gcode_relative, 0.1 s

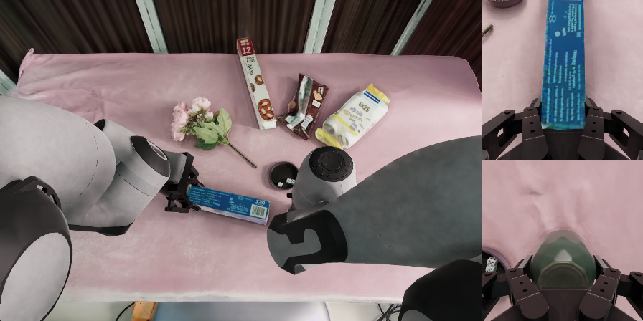R 344 -173 40, 0 0 -100, -100 -1 0, 69. L 406 89 29, -10 -48 -87, -98 22 0, 43. Camera 128 -33 872, 41 1 -91, -3 -100 -2

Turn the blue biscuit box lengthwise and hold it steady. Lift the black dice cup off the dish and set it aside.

T1 G91 G1 X0.0 Y0.0 Z0.0 A0.0 B0.0 C0.0 S29.6
T2 G91 G1 X-3.1 Y0.6 Z-0.9 A0.1 B0.0 C1.6 S43.0
